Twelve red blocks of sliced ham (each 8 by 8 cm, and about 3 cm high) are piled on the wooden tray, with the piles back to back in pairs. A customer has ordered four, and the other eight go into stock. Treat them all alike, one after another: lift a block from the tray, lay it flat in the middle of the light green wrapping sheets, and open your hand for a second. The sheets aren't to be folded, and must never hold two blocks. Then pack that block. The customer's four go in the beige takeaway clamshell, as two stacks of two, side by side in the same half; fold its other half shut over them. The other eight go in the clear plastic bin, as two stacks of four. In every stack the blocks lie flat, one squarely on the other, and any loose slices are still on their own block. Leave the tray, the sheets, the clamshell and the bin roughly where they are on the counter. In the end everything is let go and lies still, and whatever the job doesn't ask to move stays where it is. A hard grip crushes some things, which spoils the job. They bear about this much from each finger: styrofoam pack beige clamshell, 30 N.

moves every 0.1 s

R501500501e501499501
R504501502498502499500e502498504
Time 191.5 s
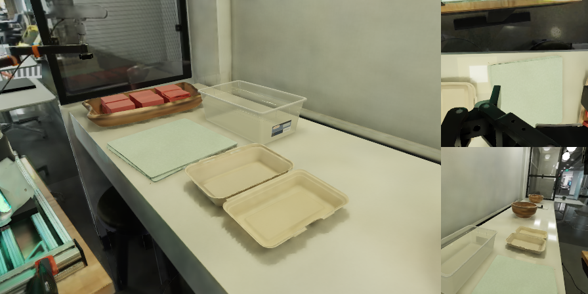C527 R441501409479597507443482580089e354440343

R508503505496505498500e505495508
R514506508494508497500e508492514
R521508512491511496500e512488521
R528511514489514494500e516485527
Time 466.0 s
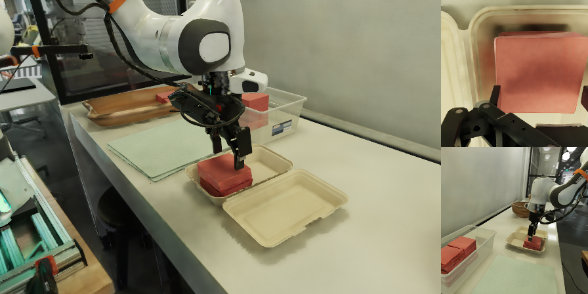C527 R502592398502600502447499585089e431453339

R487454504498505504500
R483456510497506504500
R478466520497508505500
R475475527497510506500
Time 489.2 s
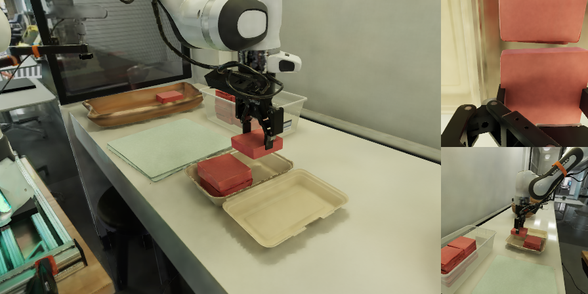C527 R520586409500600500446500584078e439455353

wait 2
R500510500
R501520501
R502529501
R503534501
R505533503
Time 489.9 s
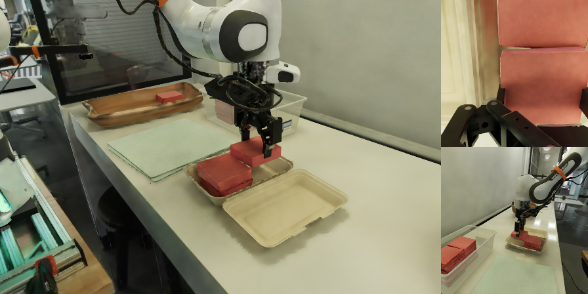C527 R519592408499600501445499584078e442458352

R505529503
R506524503
R506519502
R506516502
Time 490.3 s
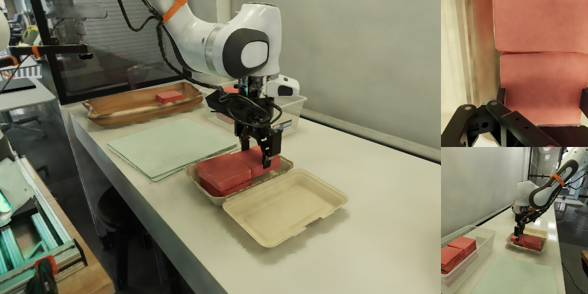C527 R519598409498600501445498584078e445462352

R505513501
R504513501
R503513501
R503513500
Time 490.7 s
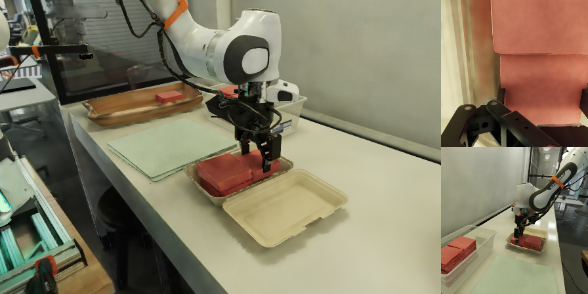C527 R519601409498600501445498584078e446463352

R503510500
R504508500
R504505501
R505504501
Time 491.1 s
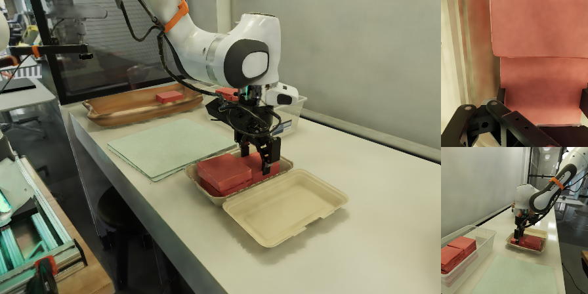C527 R519602409498600501445498584078e447464352

R504504501
R504504501
R503504501
R502502500
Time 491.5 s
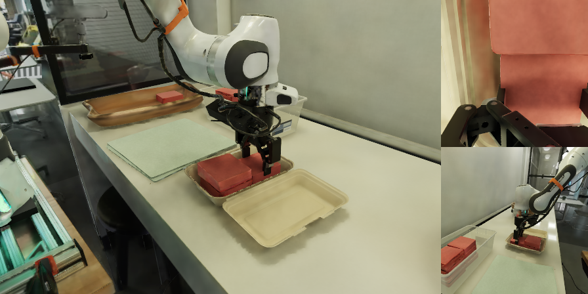C527 R519603409499600500446500584078e447464353

hold
hold
hold
hold
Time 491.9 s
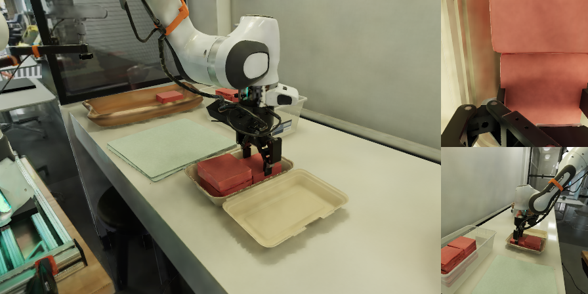C527 R520603409500600500446500584078e447464353

hold
hold
R499500500500500500514
R499499500500500500511
R499499500500500500511
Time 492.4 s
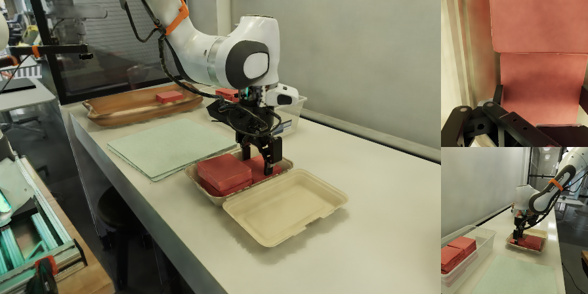C527 R520603409500600500446500584086e447464353

R499499500500500500505
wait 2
R498489500
R498478500
R498464499
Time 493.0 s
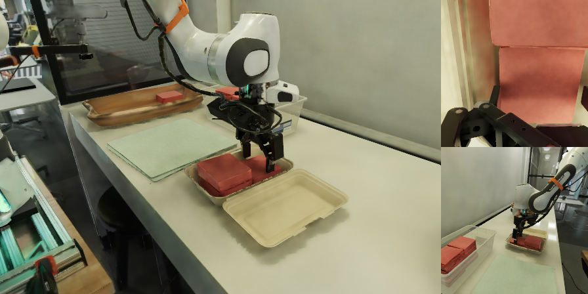C527 R521601410501600501446500584089e446463353

R496453496
R492440494499501503500
R488431493499500504500
R485425494499502505500
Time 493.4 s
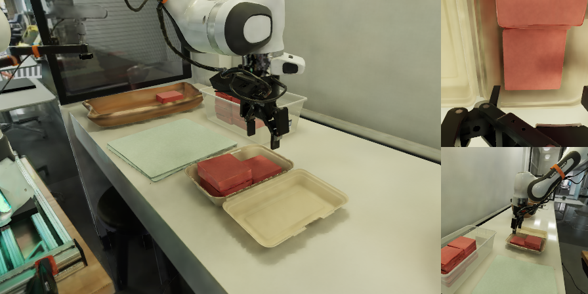C527 R524584411502600502449499586089e440456352

R483423495499504505500
R478435503498505506500
R474448511499506506500
R469467522499507507500
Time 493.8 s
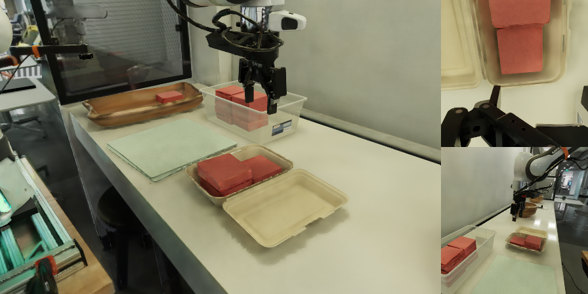C527 R521565414500600502454498589089e431447355

R467480530500509508500
R466493534500511508500
R467501538501513509500
R467504540501513509500
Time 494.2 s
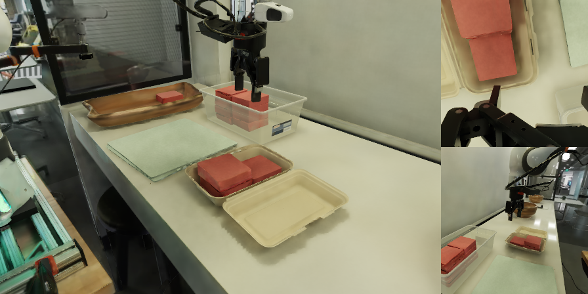C527 R514562425495600503464495593089e430445359

R468506541501514509500
R469507542501514509500
R470508542502514509500
R470509543502514509500
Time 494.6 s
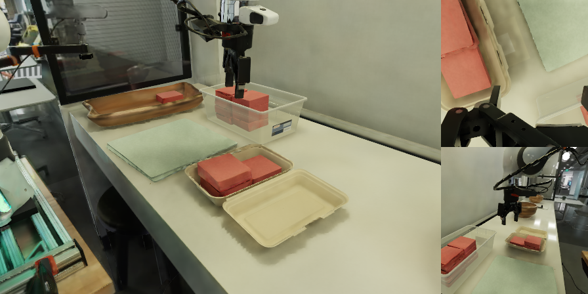C527 R506563438491599505477493597089e431446363

R471509543502514510500
R473509544502514510500
R475508545503514509500
R476508546503514509500
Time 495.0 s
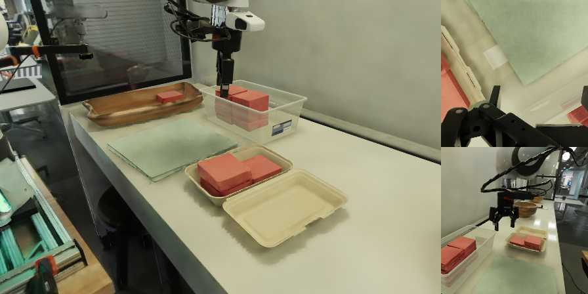C527 R498566450486599507491492599089e434448367

R477508547503515509500
R477508548504515509500
R478508549504515509500
R478508548504514509500
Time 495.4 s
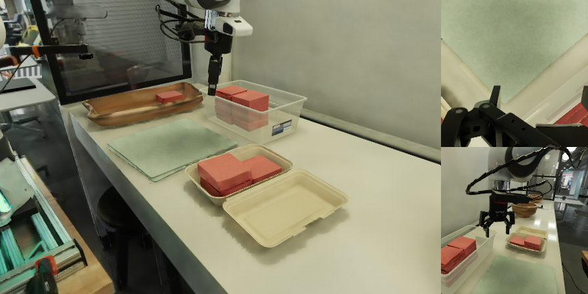C527 R491568463482598510506491599089e437450371

R478508548504514509500
R478508549504515509500
R478508549504515509500
R477508549503515509500
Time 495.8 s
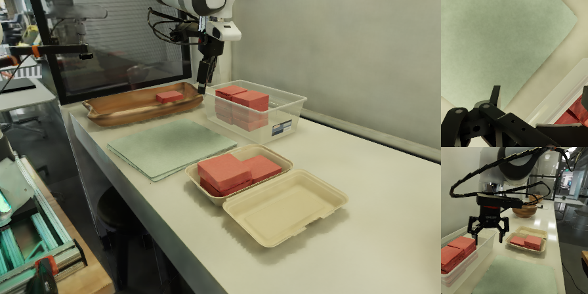C527 R485570476479596515520489597089e440453376

R477508549503515509500
R478508549503515509500
R478508549503515509500
R478509549503514509500
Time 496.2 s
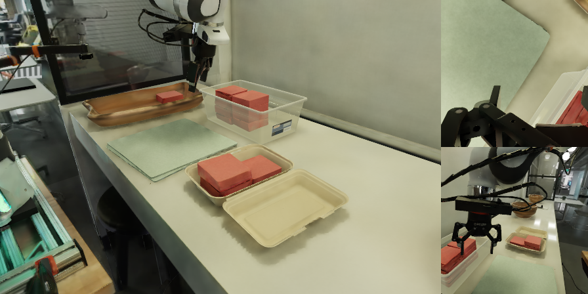C527 R478572489476595520534489593089e443457382

R478509549503514509500
R478509549503515509500
R478509549503515509500
R478509548503515509500
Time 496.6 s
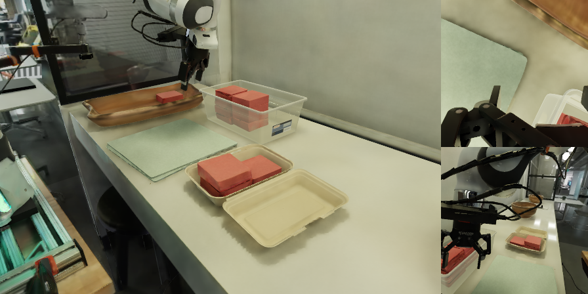C527 R471574503474593526547489587089e445460388

R478509548502515509500
R478509548502515509500
R478509548502515509500
R478509549502515509500
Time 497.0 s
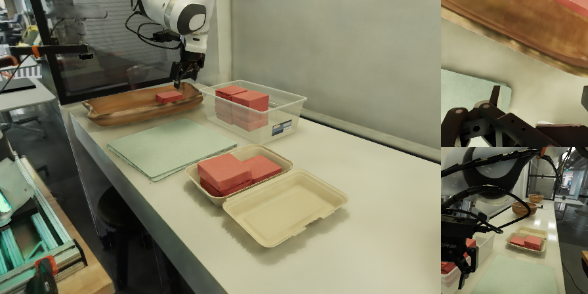C527 R464576516473591531560491580089e445464395

R479510549502515509500
R479510548502514508500
R479510548502514508500
R479510548502515508500
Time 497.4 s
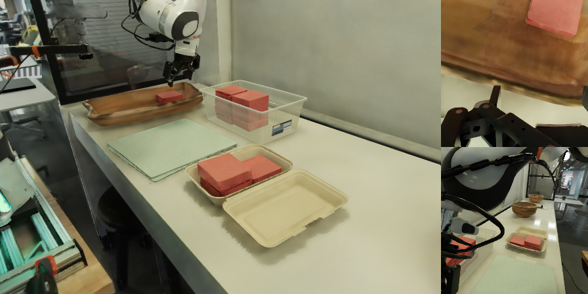C527 R458578529473589536570493571089e444468403

R479511548502515509500
R480511548502514508500
R480511549501512508500
R480512548501512507500
